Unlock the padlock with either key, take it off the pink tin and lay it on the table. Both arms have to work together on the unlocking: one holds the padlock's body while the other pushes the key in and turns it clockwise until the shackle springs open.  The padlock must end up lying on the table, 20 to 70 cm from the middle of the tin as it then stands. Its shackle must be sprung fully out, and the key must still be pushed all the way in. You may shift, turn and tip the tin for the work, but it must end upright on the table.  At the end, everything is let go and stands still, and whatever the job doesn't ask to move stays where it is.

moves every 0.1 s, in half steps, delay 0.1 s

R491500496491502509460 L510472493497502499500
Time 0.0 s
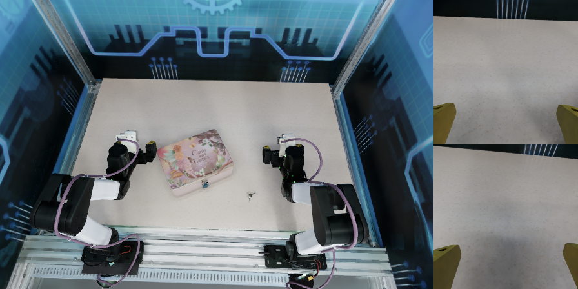C560 R560726375501546589600491504093 L423724379509540591600494493094

R481500494484506518460 L517444486495504498500
R479496495485506522460 L520432487
R471480502487508526462 L543428488492508498500
R468474504487510530473 L561450483480510497500
R469474506487510527491 L557470478478508498500
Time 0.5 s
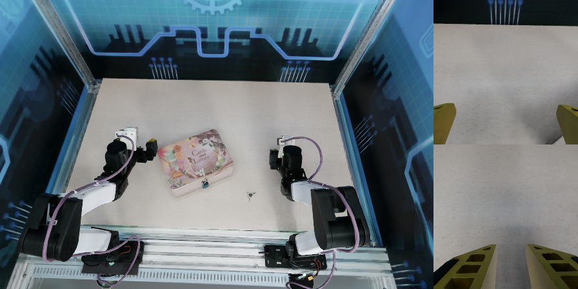C560 R558730373499557582600501500017 L430715376514543589599493487094

R470478500485512526500 L556480469475506500500
R472482495483512527500 L556490461473506501500
R471480493483512527500 L558488460473506501500
R470478491483514527500 L556482452476506502500
R467478490480514527500 L550482446477504503500
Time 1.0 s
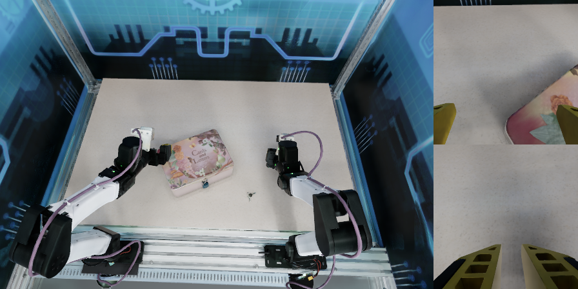C560 R554730371497566575599514492017 L444714369523557579597491478094

R467478490482514526500 L547484440478504505500
R470478487482514526500 L540484435479504507500
R472478481479516525500 L533484430478504510500
R472478481481516524500 L528482430480504509500
R471476480481516524500 L521482425481504510500
